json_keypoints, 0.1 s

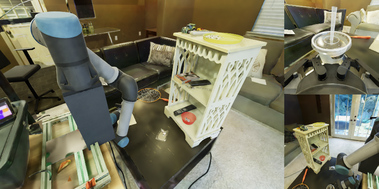R 302 320 114, 69 58 -43, 65 -76 0, 73. Camera -8 -514 907, 40 71 -58, 86 -51 -3
{"arm": {"points": [218.9, 250.4, 166.4, 271.7, 355.6, 114.4, 331.6, 284.8, 114.6]}}

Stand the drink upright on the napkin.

{"arm": {"points": [213.2, 248.2, 154.7, 265.9, 353.3, 102.5, 325.7, 282.5, 102.5]}}
